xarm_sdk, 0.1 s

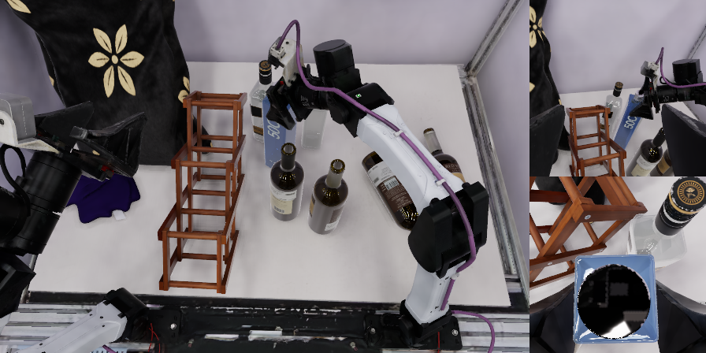R 428 -7 248, 45 74 -51, 85 -52 -1, 60. L 202 215 529, 93 -32 16, -35 -91 22, 84. Camera -120 -7 981, 45 3 -89, 2 -100 -2
right.set_servo_cartesian([428.2, -6.6, 248.1, -179.0, -59.5, 57.7])
right.set_gripper_position(600)
left.set_servo_cartesian([202.3, 215.0, 529.1, 54.2, -73.9, 105.9])
left.set_gripper_position(850)

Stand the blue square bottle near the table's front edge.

right.set_servo_cartesian([422.7, -6.8, 282.0, -183.0, -62.6, 61.7])
right.set_gripper_position(187)
left.set_servo_cartesian([202.2, 215.0, 529.3, 54.1, -73.9, 106.0])
